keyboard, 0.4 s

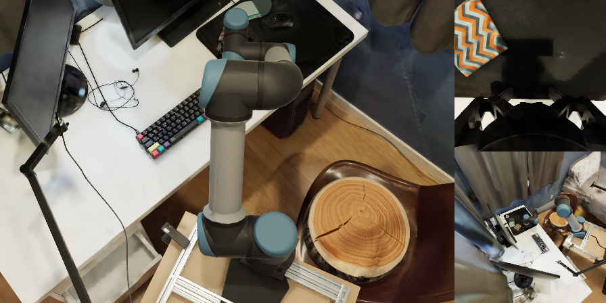R 26 1602 994, -1 100 0, 67 1 -74, 85. Camera 1603, 0 92 39, 100 0 0

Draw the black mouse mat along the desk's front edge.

> a38 s34
